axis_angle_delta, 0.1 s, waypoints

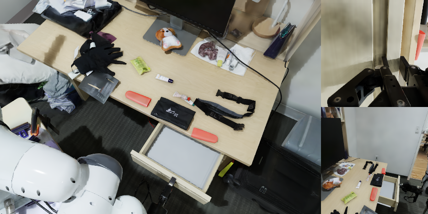R 388 -338 -114, 95 32 2, -1 -1 100, 22. Camera 231 -433 931, 30 34 -89, 74 -67 0

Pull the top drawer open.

position: -3.6 -1.1 0.0; rotation: -0.30 0.52 -0.80 2.0; gripper: 0.0
